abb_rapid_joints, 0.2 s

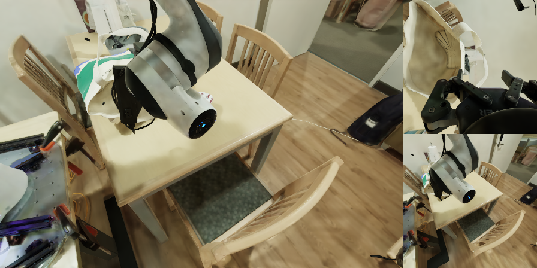R joints -12 26 -5 -129 67 85 -54, 438 124 279, -12 98 -14, 19 16 97, 88. Camera 354 -421 595, 31 55 -77, 87 -49 0
MoveAbsJ [-11.8,26.1,-5.4,-128.5,66.7,85.4,-54.2], vmax, fine, tool0;
g_MoveTo 87.8;

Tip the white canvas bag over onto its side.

MoveAbsJ [-11.9,26.2,-5.4,-127.9,65.6,84.5,-53.0], vmax, fine, tool0;
g_MoveTo 87.5;
